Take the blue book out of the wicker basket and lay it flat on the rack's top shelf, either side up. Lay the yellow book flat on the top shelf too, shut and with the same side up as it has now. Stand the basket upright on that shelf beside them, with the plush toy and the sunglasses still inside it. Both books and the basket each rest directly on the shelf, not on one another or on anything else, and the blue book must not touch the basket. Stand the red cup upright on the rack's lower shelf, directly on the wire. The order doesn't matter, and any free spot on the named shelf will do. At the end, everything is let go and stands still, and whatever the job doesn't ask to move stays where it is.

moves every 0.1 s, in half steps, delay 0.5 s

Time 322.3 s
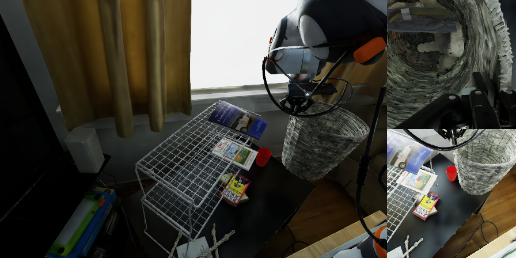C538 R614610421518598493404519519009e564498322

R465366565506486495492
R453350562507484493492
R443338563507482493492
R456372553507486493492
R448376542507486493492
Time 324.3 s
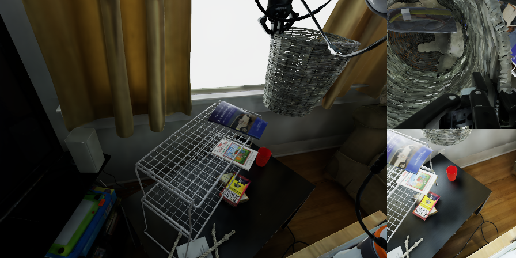C538 R574542429518598497402518494009e574486312

R414460473508488495492
R412462469508488495492
R401460462508486495492
R412464469510488497492
R410464467510486497492
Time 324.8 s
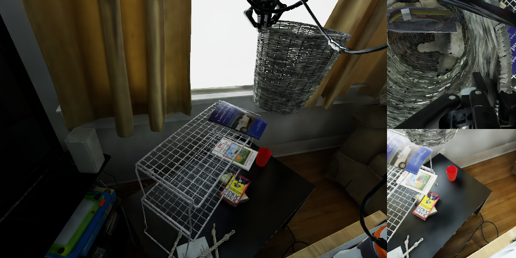C538 R559536421519598498402519489009e574484307

R409466460510486497492
R402468452508486497492
R415472461508488497492
R413474459508486497492
R411474457508486497492
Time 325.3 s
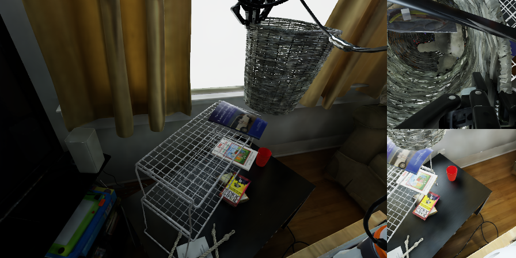C538 R547534414520598500403519485009e574483304

R402474448508484499492
R415474457508488499492
R416476453510486499492
R414478451510486499492
R406478442508484499492
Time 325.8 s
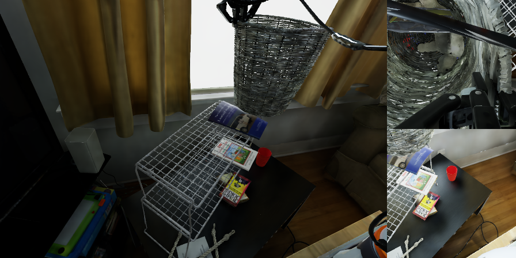C538 R536533406520598500404520480009e575482300

R420482451508486499492
R418486449508486499492
R416486447508486499492
R407488438508484499492
R420488449508486499492
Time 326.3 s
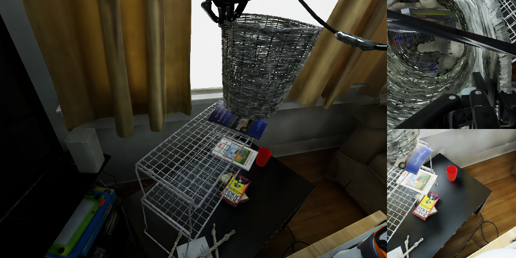C538 R524532397520598502405519475009e575481297

R418488447508486499492
R416490445508484499492
R409492438508482499492
R422488449510486499492
R418490449510486499492
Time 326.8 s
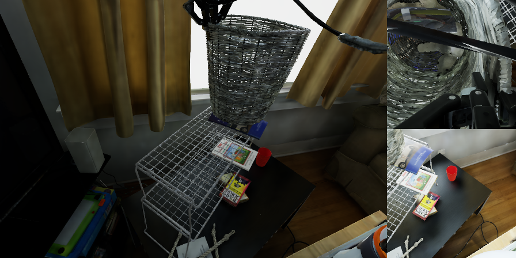C538 R513533387519598503407519470009e574481295

R416492447510484499492
R409496440510482499492
R420496453510486499492
R418500451512486499492
R414506451512484499492
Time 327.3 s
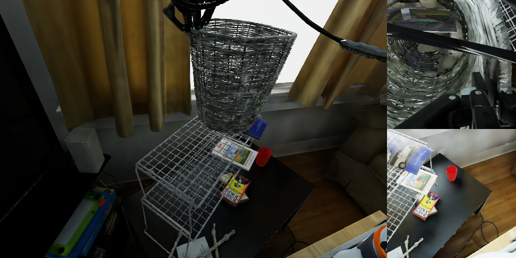C538 R502534377519598503409519464009e573481292

R404512446512482499492
R396520441512482499492
R392526441512482501492
R396528447512482501492
R400536450512484503492
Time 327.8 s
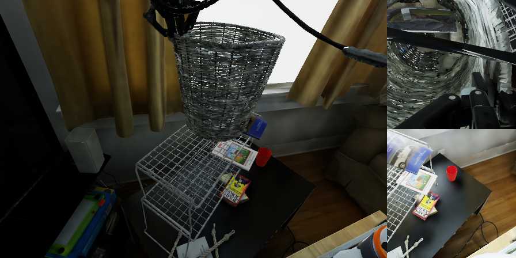C538 R493536367519598504411519458009e571482290

R405538454512484503492
R411538459510486505492
R424532468508488505492
R434532474508490505492
R441532481508492505492
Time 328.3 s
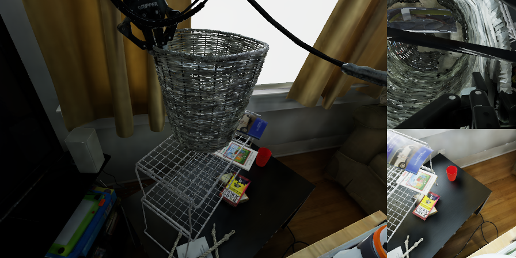C538 R482541356520598506416520450009e568483287

R443532481508492505492
R447532482506492504492
R449530482506492504492
R449528484506494504492
R451526484506494504492
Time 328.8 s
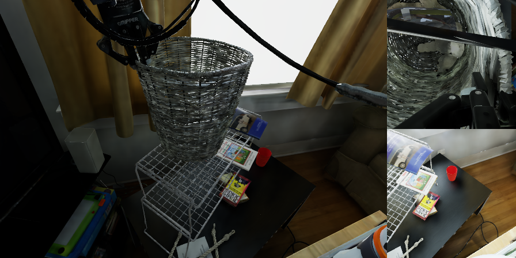C538 R476546350520598509418521447009e565485285

R451528484506494504492
R453524486506494504492
R455520488508494505492
R457516490508494505492
R459514491506494504492
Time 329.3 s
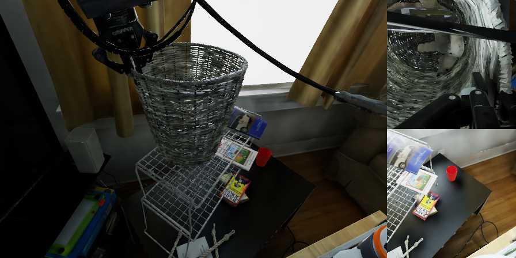C538 R474549349520598509419521446009e564486284

R461512491506494504492
R460512493506494504492
R464510493506496502492
R474508496
R486500501
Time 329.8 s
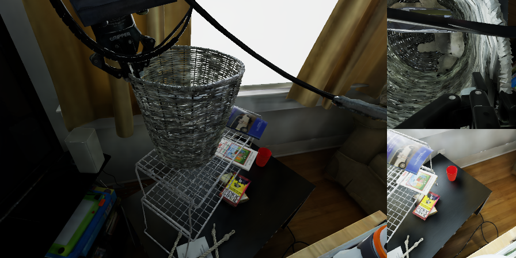C538 R473551348520598509419521445009e563486284

R494494505
R500492506
R503492506
R506494504
R506498502
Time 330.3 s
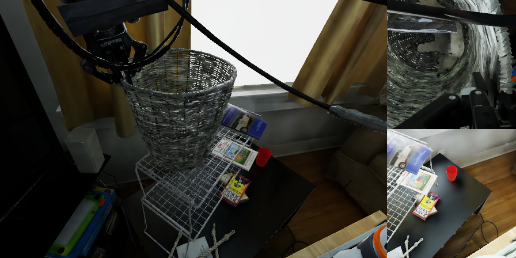C538 R468554346518598512420521444009e562487283

R504500498
R504502496
R504502496
R504502496
R504502496
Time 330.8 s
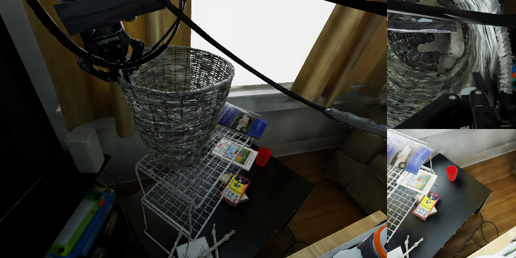C538 R467552347517598513420521444009e561488282

R502500498
hold
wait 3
R500514504496498502492
R500524506494498503492
R499530510492498503492
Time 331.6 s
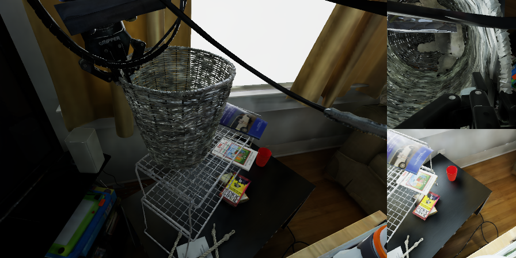C538 R468552347518598512420522445009e561488283

R499532508494498503492
R498532506
R496532504
R494528502
R494526502
R494524503
R494522503
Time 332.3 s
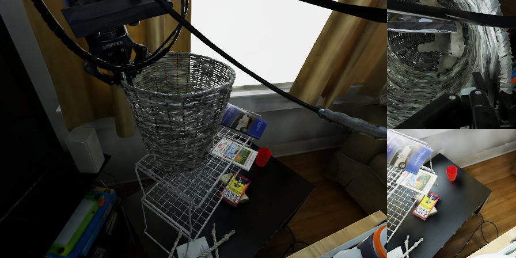C538 R468556348518598508419519444009e560488284

R496520504
R496518504
R496514502
R496512502
R494510502
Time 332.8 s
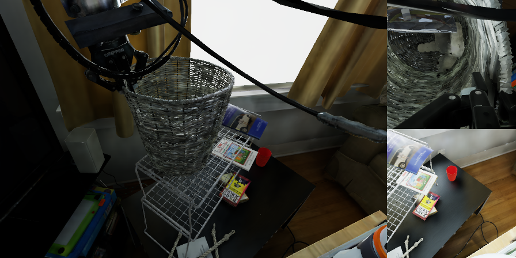C538 R468559348518598508419520444009e560489284

R494510502
R498508500
R500504498
R502500496
R504498496
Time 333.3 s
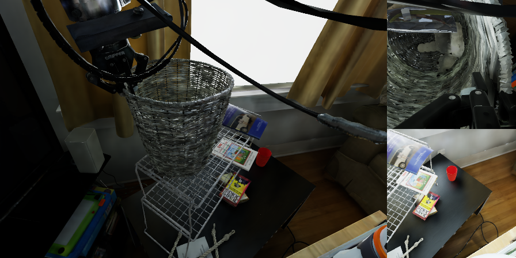C538 R468560348518598508419519444009e560489284

R502498494
R502498494
R502498494
hold
hold
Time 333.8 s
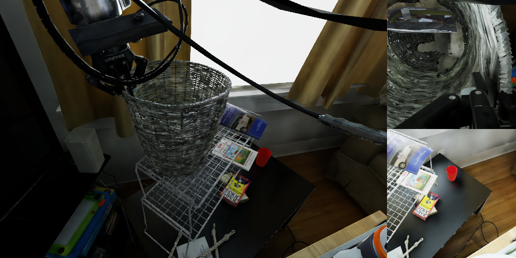C538 R467561349516598509420518443009e560489284

hold
R500500504
R500500504
R500500504502502498537
R500500504502502498537
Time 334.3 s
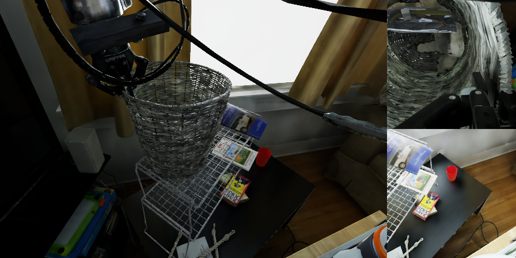C538 R467561348516598508420517443009e561488284

R500500504502502498535
R500500502500502500525
R500502502500502500516
R500502502500502500506
hold
hold
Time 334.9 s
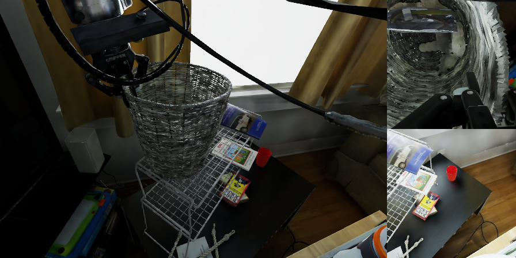C538 R468561348516598508420518443030e561488284

hold
hold
hold
hold
hold
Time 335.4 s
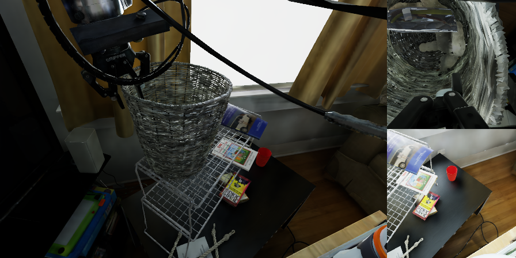C538 R468561348516598508419518443046e561488284

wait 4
R494476498500500498540
R490452495500500498540
R485420493500500498540
R483398491500500498532
R494400502498506500523
R505412512496512502513
R522436530490520503500
R533452537485524507500
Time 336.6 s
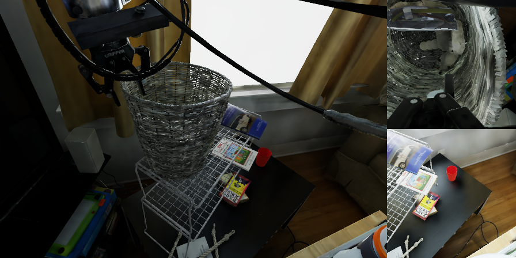C538 R467556348515598508419517443068e561488285

R546468548481530508500
R558474549479532510500
R546480530483524509500
R552486526483524509500
R556494525481526510500
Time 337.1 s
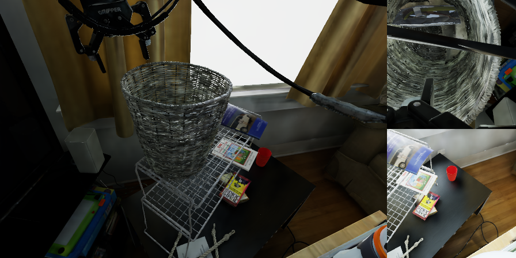C538 R469540352513599505415514449090e561488288

R553500518481524510500
R560504527479526512500
R564508531479530514500
R560510529481528514500
R561514533481528516500
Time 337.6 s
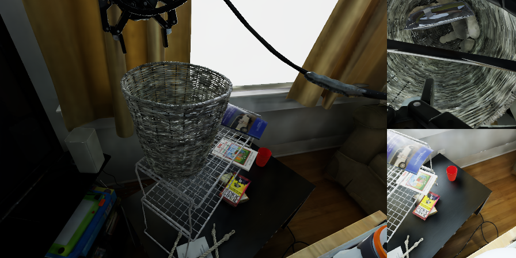C538 R477537363508600496407506464090e565486294

R561516535481530516500
R557518533483530517500
R561522535482530519500
R563524535482530519500
R561524533482530519500
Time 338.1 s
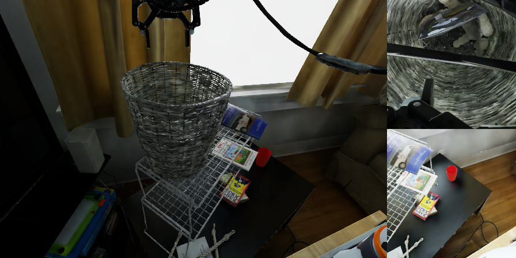C538 R490538372502599486402499480090e571483298

R563528533482532519500
R563530533482532519500
R563532533484532519500
R563536533484532521500
R564538531484532521500
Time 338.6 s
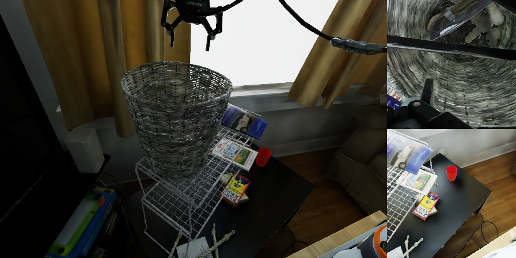C538 R503541382492597479400492499090e578480301

R564538529484532521500
R564542527486532519500
R564546527486532519500
R564548525486532519500
R543534514491524515500
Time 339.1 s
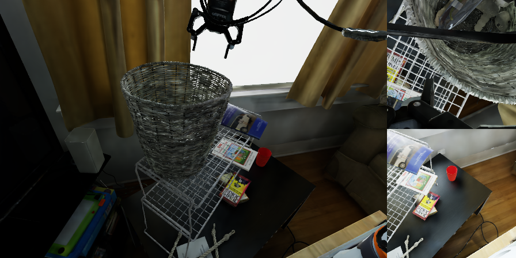C538 R516548392480594473403485519090e584479303

R543536514491522515500
R543540516493524515500
R553548520491528517500
R543540516493522515500
R547542516493522515500
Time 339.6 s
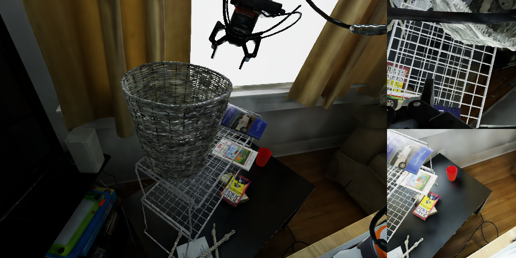C538 R530556399468590471410480539090e589478306

R551548520495524516500
R556556525495526516500
R547548520495522514500
R551552520495522512500
R550556522495524512500
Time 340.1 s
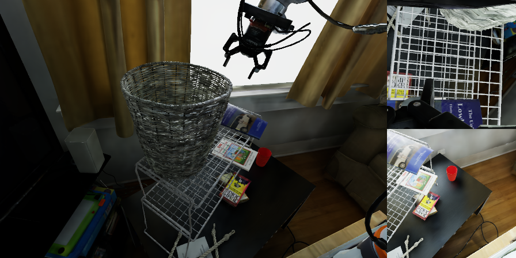C538 R539564402459587472418478553090e591478307

R558566525495528512500
R549554520497522510500
R553558520497524510500
R553558520497526510500
R560566523497528510500
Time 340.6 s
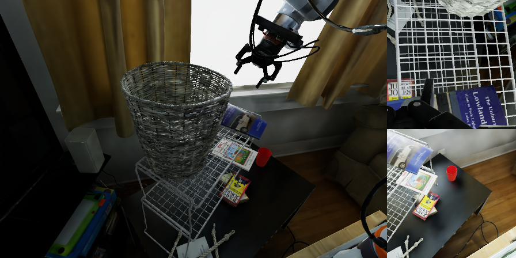C538 R549572405449582475429476566090e592478309

R551554518499522508500
R553556518499524508500
R554560521499526510500
R560566521497530510500
R551556516499524508500
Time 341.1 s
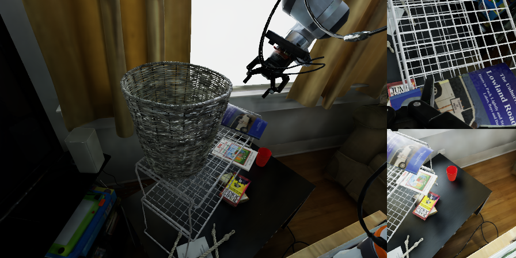C538 R559582409441578480442476578090e591480313

R551560516499524508500
R551562516499526508500
R559570519499528510500
R549558514500522506500
R551560514500524506500
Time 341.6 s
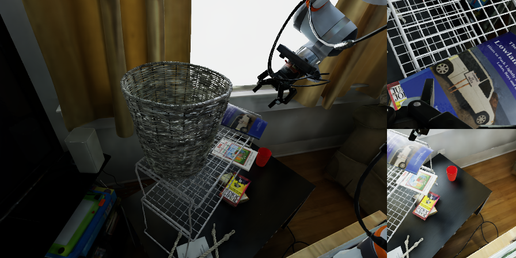C538 R570592411435575487456476587090e590483318

R551562514499526508500
R557568517499530510500
R549556512499524508500
R553560510499524508500
R553562512499526508500
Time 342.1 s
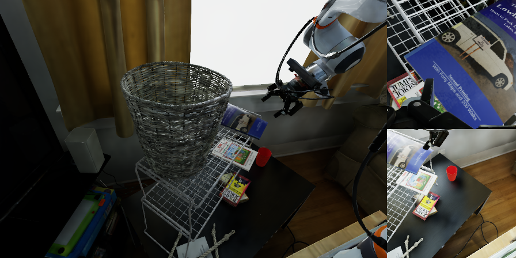C538 R580603413430571495471478593090e589487325

R557568513499528510500
R547554510499522508500
R550558508499522508500
R549560510499524510500
R555566513499528512500
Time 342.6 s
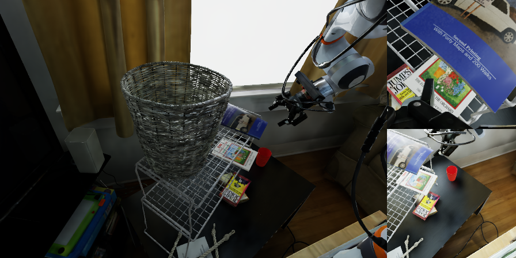C538 R589613415427568505488479597090e590492332

R546554508501522510500
R550558508501524510500
R549562512501526510500
R555568515499528510500
R545554512501520508500
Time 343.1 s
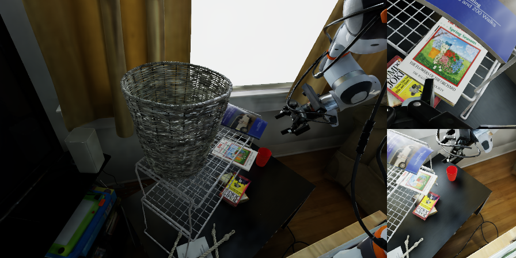C538 R599625417426565516505482598090e592498340

R547558514501522508500
R551564518501524508500
R554572521501528510500
R545558518501520508500
R549564518501522508500
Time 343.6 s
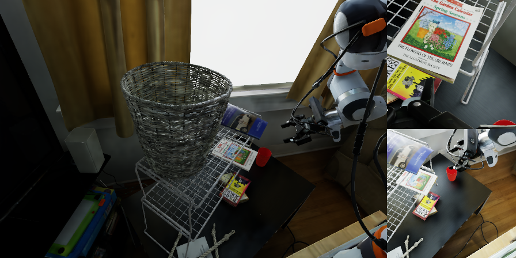C538 R608637417426562526522485596090e596506347

R551568520501524508500
R554576523501528510500
R556584521499530510500
R558588523499532510500
R556586523499530510500
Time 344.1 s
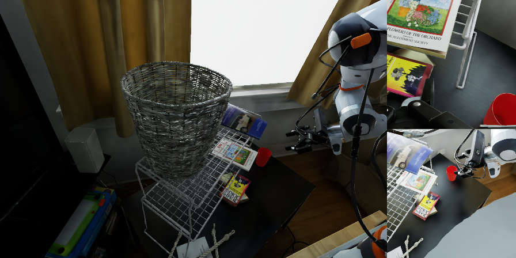C538 R615648418428559536537488592090e601515354

R552588526499530510500
R552590530497532512500
R546582530497530510500
R541584534497528508500
R535580535497526508500
